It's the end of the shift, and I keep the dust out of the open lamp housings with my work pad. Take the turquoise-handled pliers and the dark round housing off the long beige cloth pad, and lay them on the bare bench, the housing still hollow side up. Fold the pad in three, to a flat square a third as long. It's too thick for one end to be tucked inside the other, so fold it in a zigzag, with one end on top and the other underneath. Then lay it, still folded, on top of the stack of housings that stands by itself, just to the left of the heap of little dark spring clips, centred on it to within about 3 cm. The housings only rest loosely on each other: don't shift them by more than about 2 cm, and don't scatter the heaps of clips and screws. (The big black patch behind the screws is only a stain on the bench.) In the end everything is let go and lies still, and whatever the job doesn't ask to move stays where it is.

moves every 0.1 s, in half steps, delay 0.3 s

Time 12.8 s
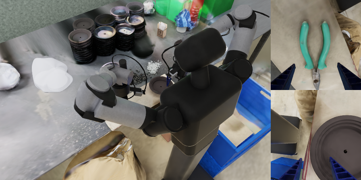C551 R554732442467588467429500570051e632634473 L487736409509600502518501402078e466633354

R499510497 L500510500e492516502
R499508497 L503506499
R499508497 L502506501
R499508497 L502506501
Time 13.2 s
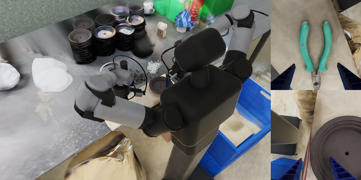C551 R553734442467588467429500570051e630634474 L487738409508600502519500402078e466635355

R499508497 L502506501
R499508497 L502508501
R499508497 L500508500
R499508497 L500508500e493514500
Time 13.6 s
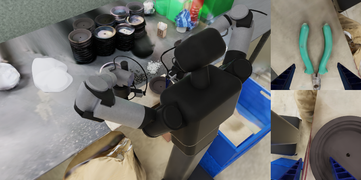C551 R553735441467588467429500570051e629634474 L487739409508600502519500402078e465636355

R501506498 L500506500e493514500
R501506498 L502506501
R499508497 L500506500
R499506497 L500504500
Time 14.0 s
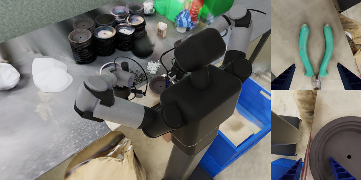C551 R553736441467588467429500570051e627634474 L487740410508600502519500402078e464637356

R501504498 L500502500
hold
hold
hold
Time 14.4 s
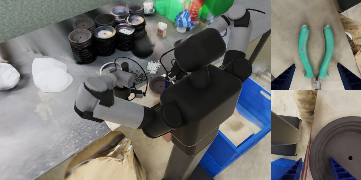C551 R553737441467588467429500570051e627634475 L487741410508600502519500402078e464637356

R501502498500500500460 L500502500500500500460
R501500498500500500460 L500502500500500500460
R500500500500500500464 L500500500500500500460
R500500500500500500481 L500500500498500499460
R500500500500500500481 L500500500498500499460
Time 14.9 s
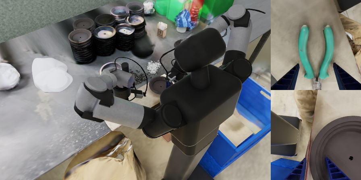C551 R553737440467588467429500570020e627634475 L487741410508600502519500402046e464637356

R500500500500500500481 L500500500500500500460
hold
hold
hold
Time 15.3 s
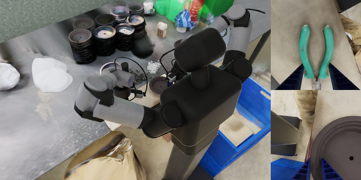C551 R553737441468588466429501570020e628634474 L487741409508600501519500402046e464637355

hold
R503490506500502500490 L495488497500498500490
R507480511500504500490 L491478495500494500490
R505474515501506503490 L489472499502494501490
R505474512501506503490 L489472499502494501490
R506474510502506501490 L489472499500494500490
R504478509 L491478500
R504488514501508503490 L483484497502490501490
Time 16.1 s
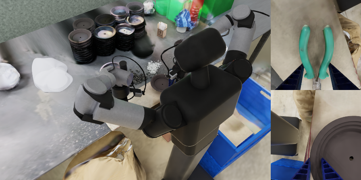C551 R555733443466588468432501574020e633634473 L485736408508600501524499403046e464636352

R506492522499516502490 L477488492502484501490e495510472
R508494523500520500490 L476490489500482500490e494512471
R506496522502516501490 L479490493501484498490
R507498520502514501490 L477494492500484500490
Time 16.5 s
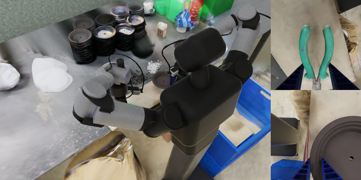C551 R557730447463588471439501579020e639635471 L482733406508600502532500405046e464637348

R508498523500516500490 L474498490500484500490
R509498524500516500490 L473500487502484501490
R508498526502518501490 L471500486502482501490
R504498514502510501490 L484500491500490500490
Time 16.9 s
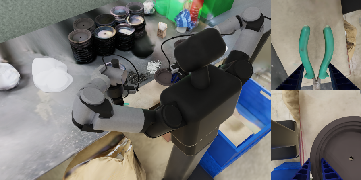C551 R558730450460588475448501585020e643636469 L478732405508600503541499409046e464638343

R505500512500510500490 L483500493500490500490
R506500522500514500490 L476500489500484500490
R508498526502516501490 L471502486499480502490
R507498527502518501490 L473500487499482502490
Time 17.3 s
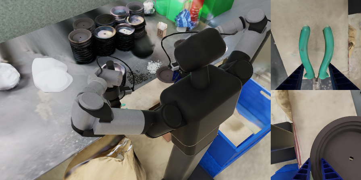C551 R560730454458588480457501590020e647638468 L474732402508600505549500413046e464639339

R504498514500510500490 L483500493500490500490
R504498514500510500490 L483500493500490500490
R505498524502516501490 L476500489500484500490
R506500526502516501490 L471500486500482500490
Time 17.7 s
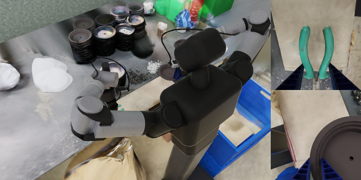C551 R561730458456588484467500594020e650639467 L469732400507600505559500419046e464640336

R507500525500516500490 L471500486500482500490
R504498516500510500490 L483500493500488500490
R502498517502510501490 L483500493499490502490
R503498527502514501490 L476500489499486502490
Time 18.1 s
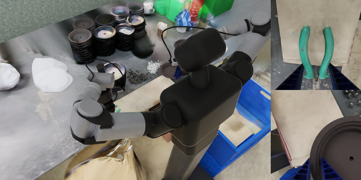C551 R563730463455588490479501598020e653641466 L464732397507600506568500427046e464641333

R504498530502516501490 L471502486500482500490
R504498532502518501490 L471502486500482500490
R503500518500510500490 L482500492500488500490
R501500519500510500490 L483500493500490500490
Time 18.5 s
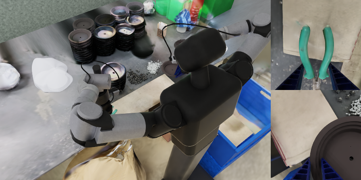C551 R564730468454588495490500599020e654642465 L460732395506600507575500434046e464642331

R501500526500514500490 L480500491500486500490
R501500531502514501490 L477500487500484500490
R503500532502514501490 L476500489500486500490
R502500529500514500490 L478500490499486502490
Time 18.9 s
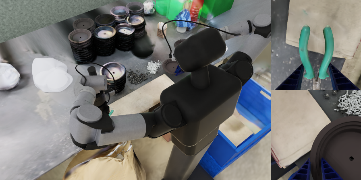C551 R564730472453588498498501600020e655642464 L457732393506600507580500440046e464642329

R501500531500514500490 L479500488499486502490
R500500532502514501490 L477500487500486500490
R500500532502514501490 L476500489500484500490
R499500530500514500490 L478500490500484500490
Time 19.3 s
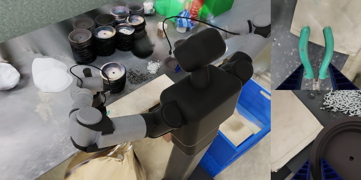C551 R565730478453588503508501600020e655642465 L453732391505600507586500448046e465643328

R499500530500514500490 L479500488500486500490
R499500530500512500490 L479500488500486500490
R501500531500514500490 L479500488500484500490
R501500531502516501490 L477502487500484500490
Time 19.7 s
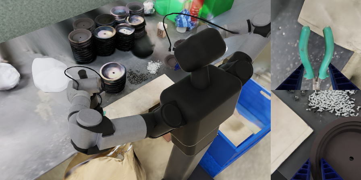C551 R565730485454588509519501598020e654642465 L448732389504600508591500459046e465644326

R501500531503514499490 L477502487500486500490
R500500528500512500490 L480500491500486500490
R499502530500512500490 L480504491500486500490
R499504530500514500490 L479508488500486500490
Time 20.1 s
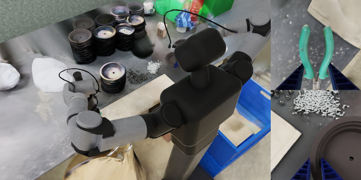C551 R565730490455588513529500596020e653641466 L444733386503600508594500467046e465644325

R500504528503514499490 L481510489500486500490
R501504526502512501490 L482508492500488500490
R500504521500510500490 L483508493500490500490
R501504519500510500490 L487506495500492500490
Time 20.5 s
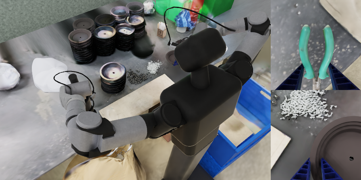C551 R565731496457588518539500592020e650640467 L440734384502600508597500477046e465644325

R499506513 L490508497500494500490
R500510512500502500490 L491510500
R500510512500504500490 L492512498500496500490
R500510509 L494510499
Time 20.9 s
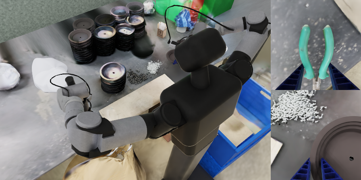C551 R565732499458588520544500590020e649640468 L438736383502600508598500482046e465645325

R500510509 L494510499500496500490
R500508509501502498490 L494508499
R500506509 L495508497
R500506507502502501490 L496506500500498500490
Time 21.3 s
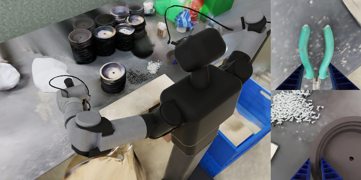C551 R565734501458588521545501589020e647640469 L436738382501600508599500484046e465645325

R500506507 L496506500
R500506504 L496506500502496501490
R500504504 L496506500
R500504504500502500490 L496506500
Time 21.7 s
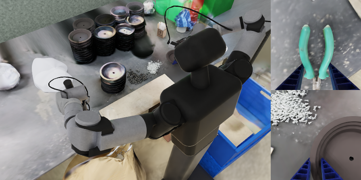C551 R565736502458588522547500588020e646639469 L436739382501600508599500486046e464645326

R499504506 L496506500
R499504506 L494504499
R500504507 L494504499500498500490
R500506507500502500490 L496506500
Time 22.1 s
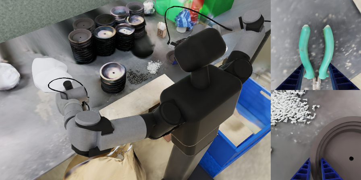C551 R565737503459588522548500588020e646639470 L435741382501600509599500487046e464645326

R500506504 L496506500
R500504504 L496504500500498500490
R499504506 L496504500
R500502504
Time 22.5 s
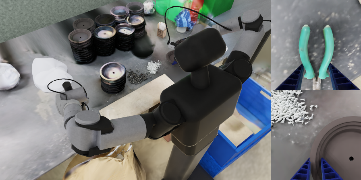C551 R565738504459588522549501587020e645639470 L434742381501600508599500488046e464645326

hold
hold
hold
hold
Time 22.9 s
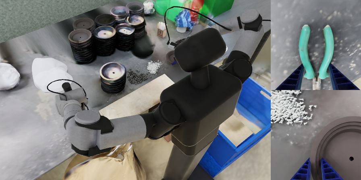C551 R565738504459588522549501587020e644639470 L434742381501600509599500488046e464646326

hold
hold
R499500502500502500525 L500500500500500500518
R499500502500502500525 L500500500500500500518
R498500499501500498519 L500500500500500500515
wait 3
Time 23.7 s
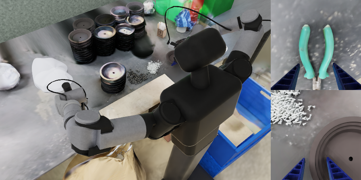C551 R565738504460589523549500587043e644639470 L434742381501600509599500488063e464646326

hold
R499488497 L502488501
R499476497 L502476501
R497470498 L500470500
R497470498 L500470500
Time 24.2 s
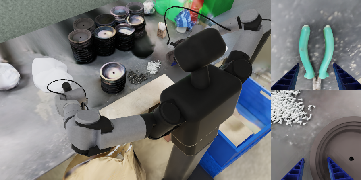C551 R565738504460589523549500587043e644639470 L434741381501600508599500488063e464645326

R497470498 L500470500
R497472498 L499472502
R498484499 L499484502
R498494499 L500494500
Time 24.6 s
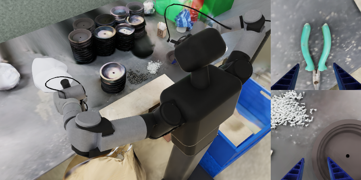C551 R565731503460589523549500587043e646639469 L434735381501600508599500488063e465645325

hold
hold
hold
hold
